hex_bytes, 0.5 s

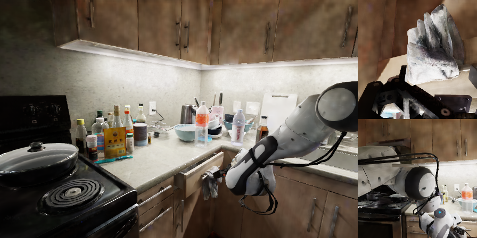R 239 461 847, -26 67 70, -94 -1 -35, 87. Camera 396, 0 18 98, 100 -3 0

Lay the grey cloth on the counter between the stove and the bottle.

7FE7E79BC7FE808800006
